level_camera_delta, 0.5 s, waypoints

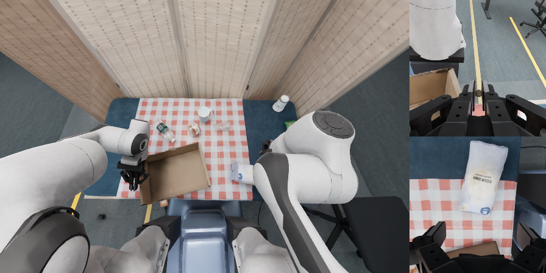R 232 553 122, -1 100 -1, -2 -1 -100, 85. L -351 712 49, -22 59 -78, -97 -19 13, 8. Camera 873, -1 91 40, 100 1 0

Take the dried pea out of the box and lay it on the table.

L396502540537432497492
